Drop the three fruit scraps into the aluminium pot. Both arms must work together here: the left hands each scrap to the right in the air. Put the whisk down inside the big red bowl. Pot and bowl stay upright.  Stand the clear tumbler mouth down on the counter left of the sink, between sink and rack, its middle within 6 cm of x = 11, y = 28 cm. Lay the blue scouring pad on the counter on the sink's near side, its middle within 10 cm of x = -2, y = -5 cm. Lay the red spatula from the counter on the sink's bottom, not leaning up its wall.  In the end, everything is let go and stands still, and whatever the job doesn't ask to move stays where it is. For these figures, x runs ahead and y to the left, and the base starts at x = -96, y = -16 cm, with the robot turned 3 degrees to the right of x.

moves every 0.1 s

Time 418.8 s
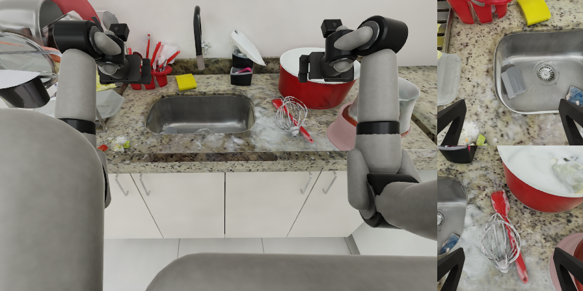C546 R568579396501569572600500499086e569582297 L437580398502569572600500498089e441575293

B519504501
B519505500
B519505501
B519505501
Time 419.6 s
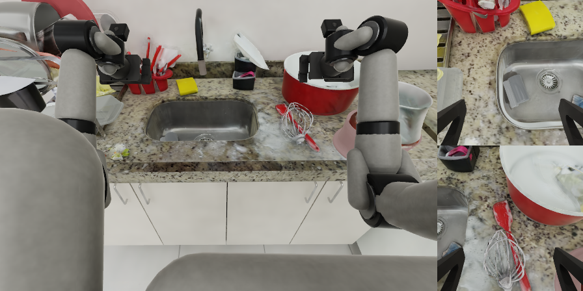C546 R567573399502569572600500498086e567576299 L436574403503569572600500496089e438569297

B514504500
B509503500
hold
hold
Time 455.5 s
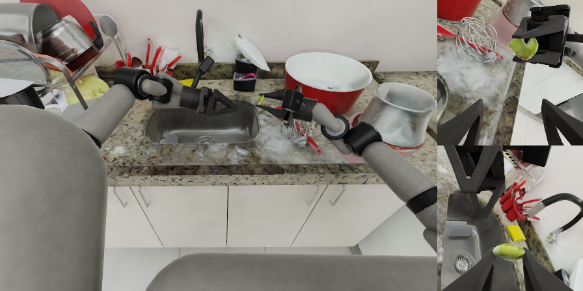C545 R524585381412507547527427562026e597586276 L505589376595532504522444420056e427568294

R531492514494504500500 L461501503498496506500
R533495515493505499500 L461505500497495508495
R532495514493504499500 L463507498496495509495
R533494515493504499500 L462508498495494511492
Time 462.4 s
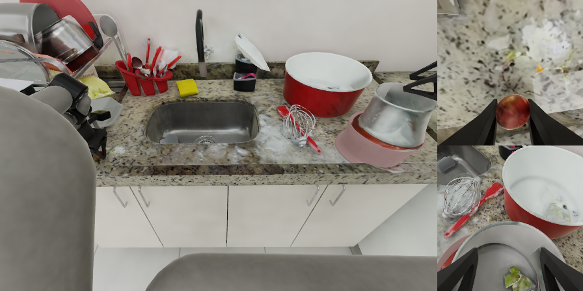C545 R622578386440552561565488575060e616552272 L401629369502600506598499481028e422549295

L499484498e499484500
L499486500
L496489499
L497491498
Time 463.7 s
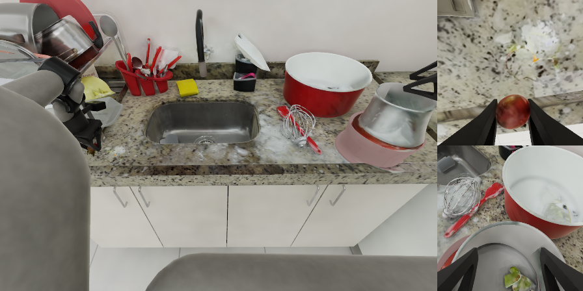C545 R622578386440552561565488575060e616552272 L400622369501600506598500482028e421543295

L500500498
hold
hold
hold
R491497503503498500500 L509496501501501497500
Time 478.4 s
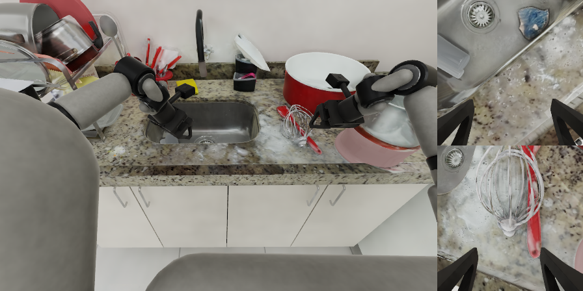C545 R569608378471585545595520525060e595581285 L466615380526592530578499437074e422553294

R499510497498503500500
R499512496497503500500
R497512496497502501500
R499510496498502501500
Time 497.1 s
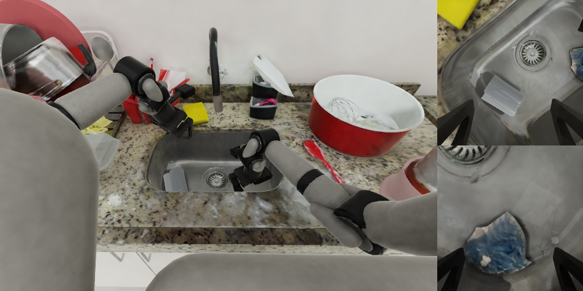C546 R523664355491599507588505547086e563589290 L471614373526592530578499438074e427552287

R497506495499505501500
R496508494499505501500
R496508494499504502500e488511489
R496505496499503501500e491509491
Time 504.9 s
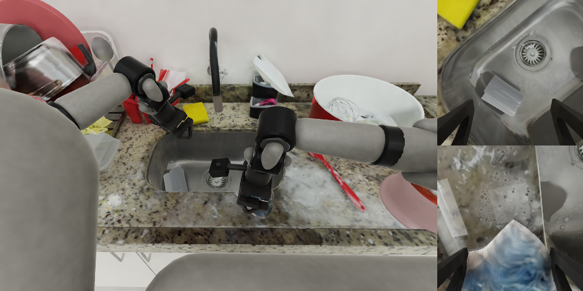C546 R520626322491600501520501598078e592556294 L471614373526592530578499438074e427552287

R496505500
R496504502e497492503
R496506501e497489504
R498505503
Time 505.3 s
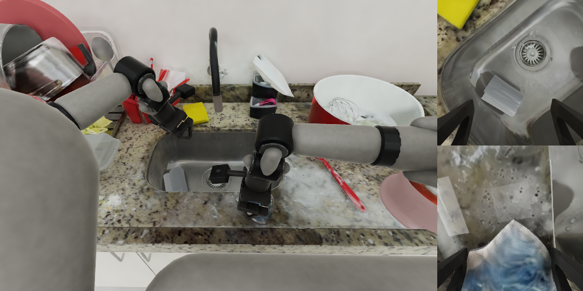C546 R520630321491600500519502598078e591554295 L471614373526592530578499438074e427552287

R496503505
R495504503
R496506501e496493503
R496504501e496490504
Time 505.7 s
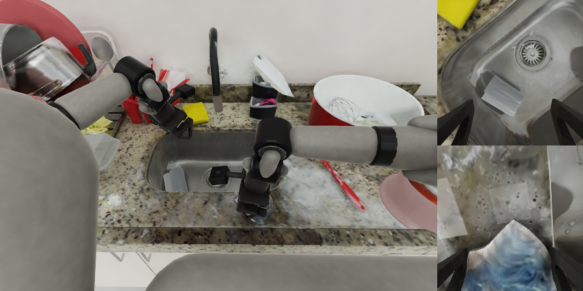C546 R520632320491600500519502598078e591553295 L471614373526592530578499438074e427552287

R497499503501500501514
R495495506502500501512
R495497503502500501510
R496497503
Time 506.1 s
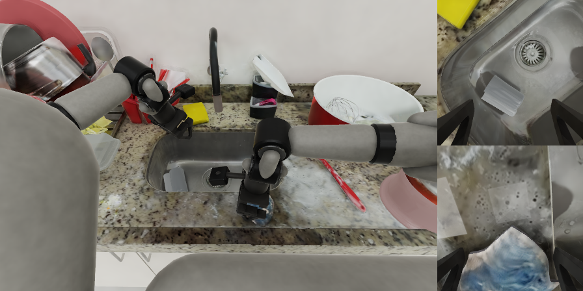C546 R519632321491600501519500598086e590552296 L471614373526592530578499438074e427552287

R496498502
R497498500
R498499500
hold
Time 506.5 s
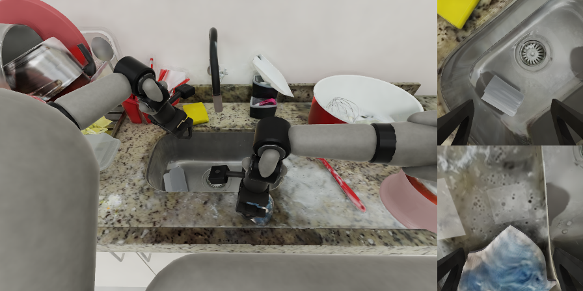C546 R519632322491600502520499598086e590552296 L471614373526592530578499438074e427552287

hold
hold
R500489499 L499509499502499502500
R500479499 L499519499503497504500
R506470502501502501500 L498532497503495504500
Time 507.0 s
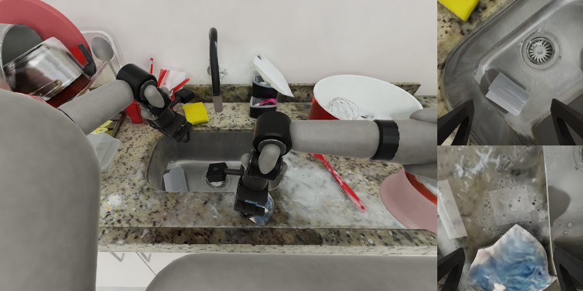C546 R518627321489599502520501598086e591550296 L469619373520592533580504440074e427555286

R515468508502506500500e513473496 L502536497504495504500
R527479512503511501500e520476490 L501536497504495504500
R533489516505514502500 L501534498504495504500
R538498514504515502500 L499534499505495505500
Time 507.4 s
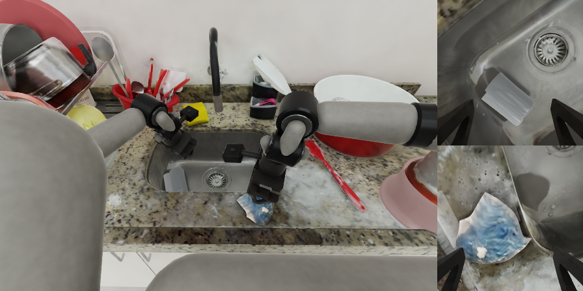C546 R528619326488599509534496594086e599544291 L469633372513591539583512446074e430565284

R535501510503515503500 L498536498505495505500
R534499511504515503495 L498537497504494505500e513534491
R535499511504515503495e521487479 L499536497504494505500e516537490
R535499510503515503495e519485480 L501537494503492504500
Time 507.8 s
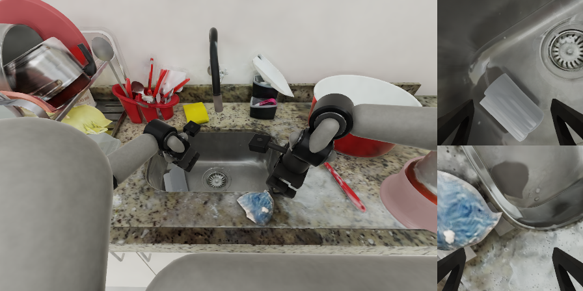C546 R540619331485597517553493584084e607541283 L468646371503589546586521454074e435578281

R536498512504515503495 L500537492503490505500
R536497513504515502495 L500528491502485503500
R535497512504515503495 L502521490501482501500e541551478
R534499511503515503495 L503513486498481500500e553554475
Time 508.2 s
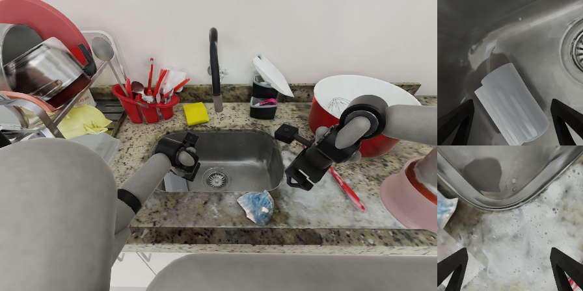C546 R554618336486596526570491571079e613537276 L465656369486587548593528475074e446592275

R536499511503515503495 L512510480496482496500
R535498512504515503495 L514505482496482495500
R538499513504516502495 L506501486497481497500
R538500512503516502495 L506499487498480497500
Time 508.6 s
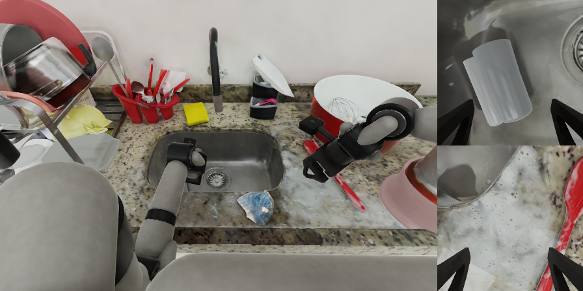C546 R566617341487593534583491555075e617534270 L467658363479590539597524498074e467605269

R534500511503515503495e504487489 L507500487498482497500
R524500507502510502495e501488493 L506502489497488498500
R520498506502508500495 L503500492498491499500
R517494509503507501495 L499499493498490499500
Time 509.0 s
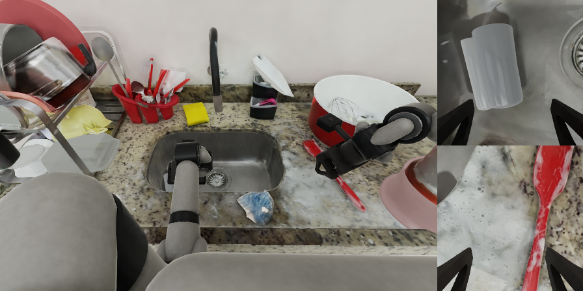C546 R575618343490592538590493543070e617531267 L469658360475591533597521514074e482607269

R518496508503507501495 L499499492498491499500
R518497506502507501495 L501500493498493500500
R512498505501505501495 L500499494499494500500e520497500
R510499504501504500495 L499500495499495500500
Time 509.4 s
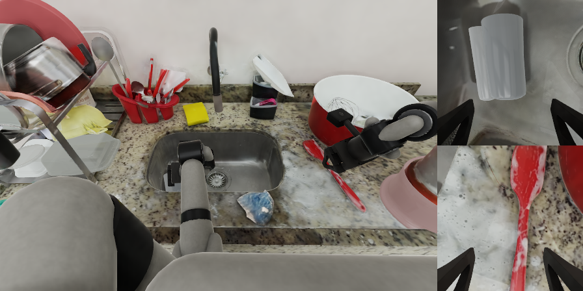C546 R579617346491591541593493536066e618530266 L468658358472591529595523522074e489606269

R509500503501504501495e498492500 L502501496499496498500
R510498503501504500495 L501501496499496499500
R508494507502503501495 L499500496499496500500
R507496506502503501495 L498500496499496500500e518495502
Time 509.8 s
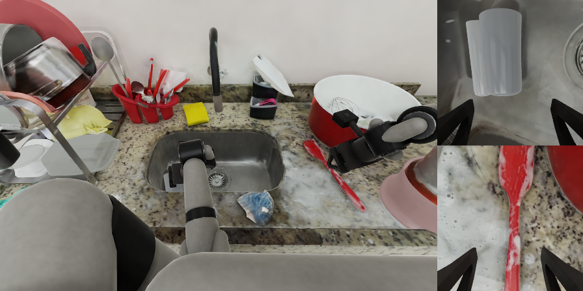C546 R583618346493590542595493531061e618528266 L469658357471592527594521527074e494605270

R506497504501502500495 L497500497e517494502
R504498502501501500495 L503501498
R503498501500501500495
R503498501500501500495
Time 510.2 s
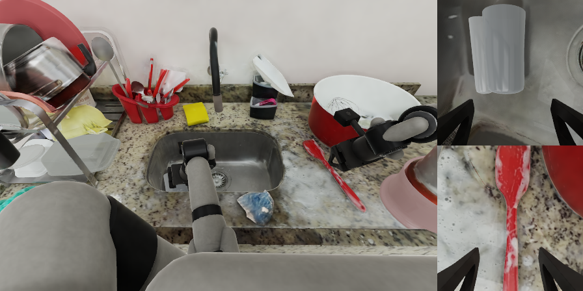C546 R583617347493590543595493530057e618528266 L469658357472592526594521528074e497604270

R502498501500500500495
R503499501500500500495
R503499501500500500495
R502498500500500500495
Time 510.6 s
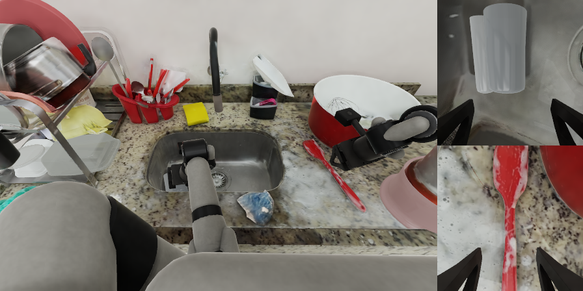C546 R584617347493590543595494530052e618528266 L469658356472592526594521528074e497604270

R500498500500500500495
R500499500500500500495
R499499500501500500495
R499499500500500500495
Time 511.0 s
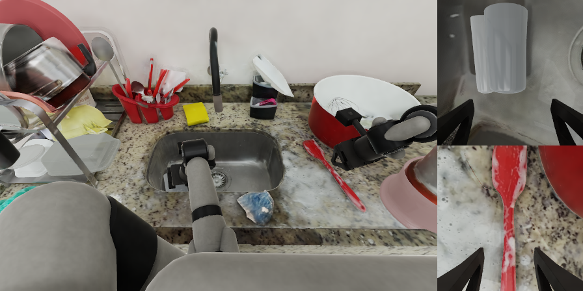C546 R584617347493590543595493529047e618528265 L469658356472592526594521528074e497604270

R500499500500500500495
R499499500500500500495
R499499500500500500495
R499499500500500500495
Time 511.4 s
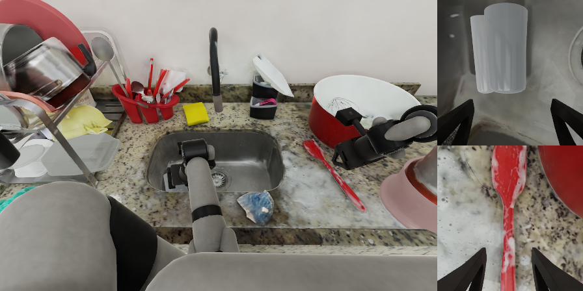C546 R584617347493590543595493529043e618528265 L469658356472592526594521528074e497604270

R500499500500500500495
hold
hold
hold
R501502494 L498508503
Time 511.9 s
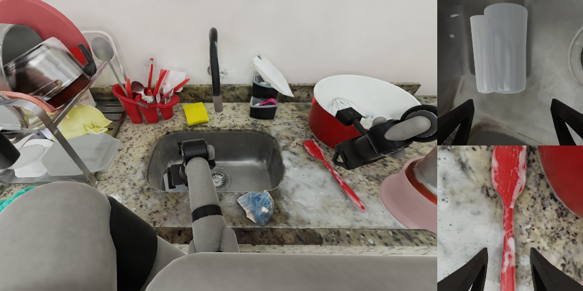C546 R584617347493590543595493529041e618528265 L468658356472592526594521529074e497603270

R502505489 L496517506
R504512487500501500500 L495524507500499500500
R504518488 L496523509e507490513
R501524495 L497517510e508490513
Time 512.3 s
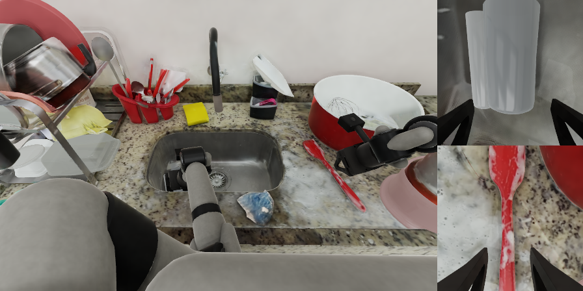C546 R586621344493590544596493529041e618528264 L465668358470592525593522530074e498602273

R499526504e494511514 L501511509
R498523510e492511517 L503508509
R497518510 L502508507
R495508511 L504507506
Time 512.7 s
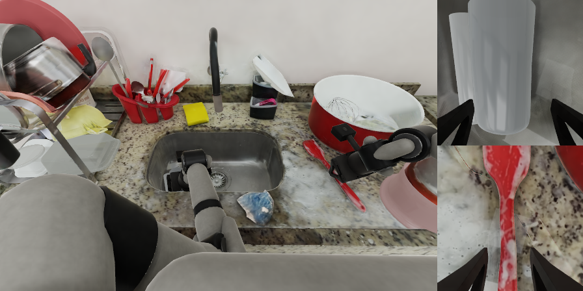C546 R586629346494590543596493528041e616532268 L465672360471592525593521530074e499600276

R498507504 L504505507
R500508498 L504505507
R500508499 L504505507
R500506499500501500460 L502503504500500501460
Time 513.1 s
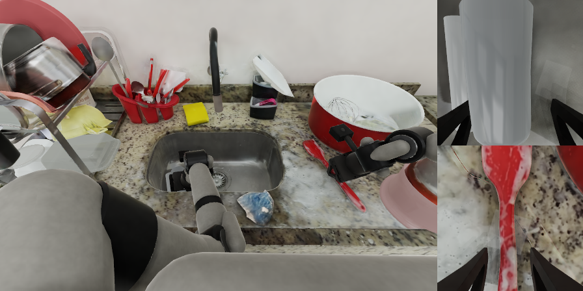C546 R585631347494590544596493528034e616534270 L467675362472592526593521529067e499598279

R499504499500501500460e497498503 L501501501500500500460e504496504
R500502498500500500474e498497502 L500499501500500500460e504496502
R500502498499500500486 L502499502500500500460
R501501499499500500487 L502499502500500500460
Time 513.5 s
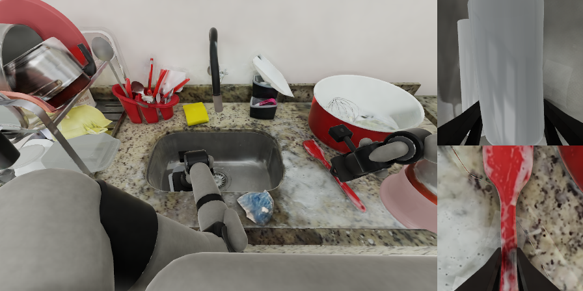C546 R585631347494589544596492528014e615533270 L467675362471592525593521530054e500597279

R501502499499500500487 L501499501500500500460
R500496499 L502493498
R498490498 L504487497
R496480497 L508479495
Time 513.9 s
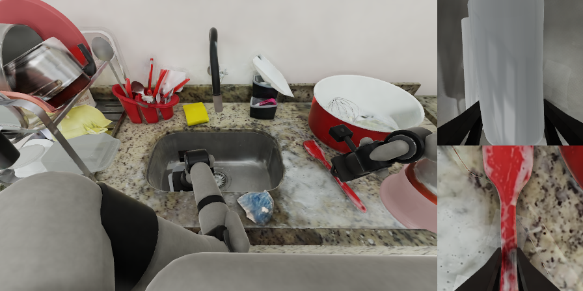C546 R585630347494590543596493528014e615532270 L467672361471592525593521530054e501598278

R494472499 L511474494
R496472501 L509476495
R497477501 L506483494
R498487499 L503492496
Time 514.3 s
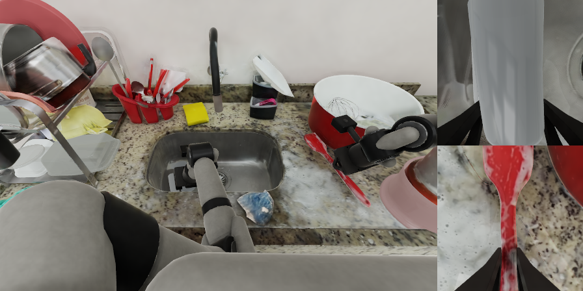C546 R583622346494590543596493528014e615527268 L470664359471592525593521530054e503600274

R499492501 L502496499
R499496502 L501498500
R499497501 L501498500
R499497501 L501497501
R499497501 L501497501
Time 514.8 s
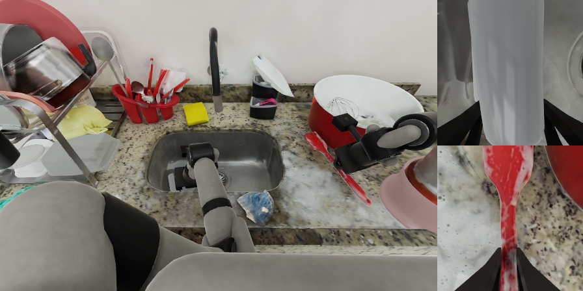C546 R583621346494590543596493528014e615526268 L470664359471592525593521530054e503600274

R499497501 L501497501
R499498500 L501498501
hold
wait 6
R496499501500498500490 L498496501501503501490
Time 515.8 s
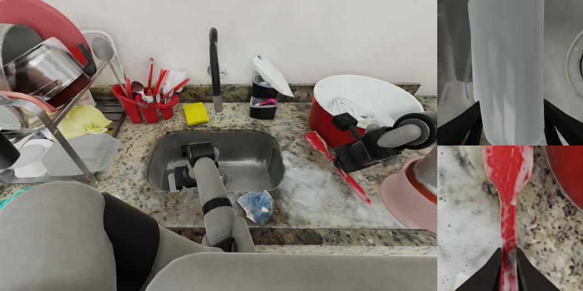C546 R583621347494590543596493528014e615526268 L471664359472592526593520529054e502600273

R492500501500496500490 L497493503502507501490
R484500501500492501490 L492487505504513501490
R479501501500489501490 L485485505504516502490
R475500501500487501490 L484483506505518502490
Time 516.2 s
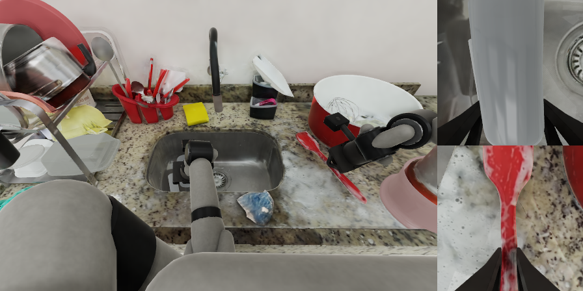C546 R577621347489590543592493538014e614526270 L470659362478591535597519513054e493605269

R472500502500485501490 L485482507505518502490
R471500502500485501490e492497511 L486480509506519502490
R472501502500485501490e491497512 L486480509506519503490
R474499505500486500490 L486480507504519505490
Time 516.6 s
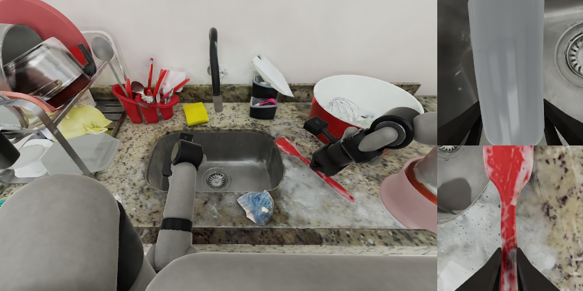C546 R566622346479590538582495556014e612526274 L466652364487588546597520489054e473608264

R476497508501486500490 L487479506504519506490
R474499505501486501490 L487477505503519508490
R476501503500486501490 L487478502501518511490
R476501503500486500490 L488478500500517513490
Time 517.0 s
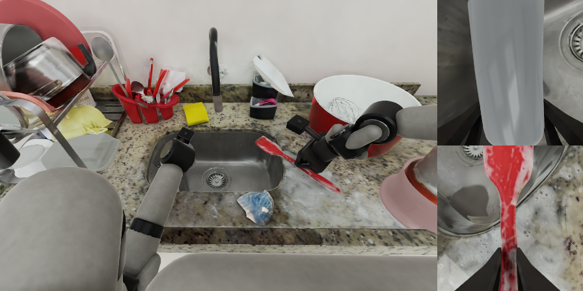C546 R555622348470589534570496571014e609527278 L462644365490585551589531466054e455604263

R476501504500486500490 L488478500500516514490
R475501504500486500490 L486478499499515514490
R476501503500486500490 L486478499499515515490
R475500503500486500490 L485476500500515515490e466473503
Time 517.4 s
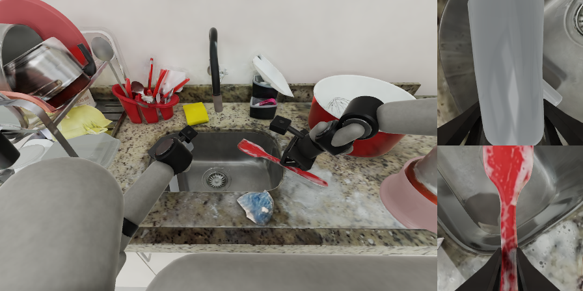C546 R544622349463589528554496584014e606528282 L459637365486584552573545448054e440595265

R475500504500486500490 L486476499500515515490e468472502
R475501504501486500490e492508511 L487477498499515515490
R475501504501486501490e492509511 L488477499499515515490
R474502502500486501490 L486476500500515515490
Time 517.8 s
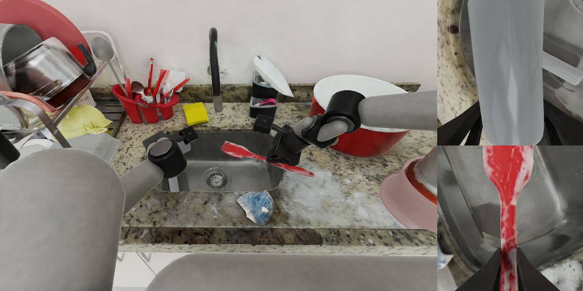C546 R534621351459588521537495593014e602530287 L455629363481582554551556435054e428583266

R474504500499486501490 L486476500500515514490
R473503502499486501490 L487477499499515514490
R473502502499486501490 L487477499499515515490
R473503502500486501490 L488476499500515515490
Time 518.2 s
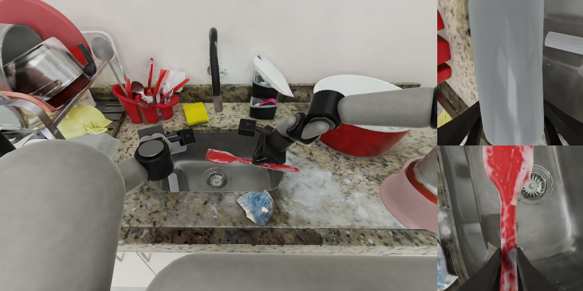C546 R524623351455588511518497598014e597532292 L451621363478578558526562426054e420570266

R473502502500486501490 L487477498499515515490
R475507503500488501490 L487480497499514515490
R476511503500489500490 L488481497499513516490
R480517503500492500490 L489484496499513517490
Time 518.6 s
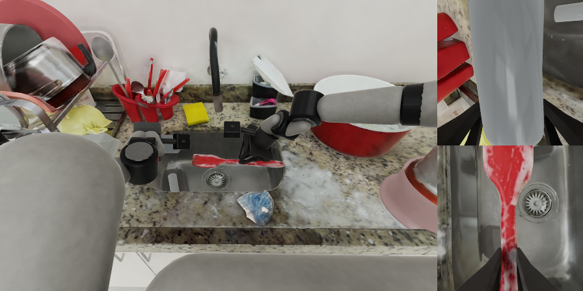C546 R515625353453588505502495600014e590535296 L447615361473574562498564423054e415557265

R482522500500494500490 L490485495499513517490e494464498
R487525500 L489487495500511517490e496467498
R490527500e491524504 L488485497501510518490
R493528500e493525503 L487486498502510518490
